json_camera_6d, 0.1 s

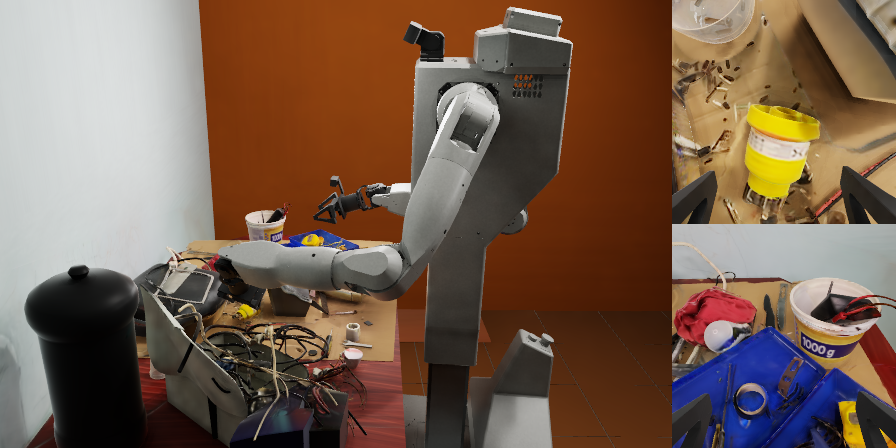R -56 -41 2198, -93 26 27, 16 -37 92, 89. L -257 224 1832, 8 60 80, 91 28 -30, 75. Camera 901, 0 -94 -34
{"right": {"position": [-0.056, -0.041, 2.198], "rotation": [-0.333, -0.894, -0.300, 0.160, -0.367, 0.916], "gripper": 0.089}, "left": {"position": [-0.257, 0.224, 1.832], "rotation": [0.404, -0.751, 0.522, 0.911, 0.279, -0.303], "gripper": 0.075}}

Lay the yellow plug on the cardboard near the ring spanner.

{"right": {"position": [-0.058, -0.042, 2.196], "rotation": [-0.332, -0.894, -0.300, 0.160, -0.367, 0.916], "gripper": 0.089}, "left": {"position": [-0.256, 0.235, 1.847], "rotation": [0.414, -0.748, 0.519, 0.906, 0.283, -0.315], "gripper": 0.076}}
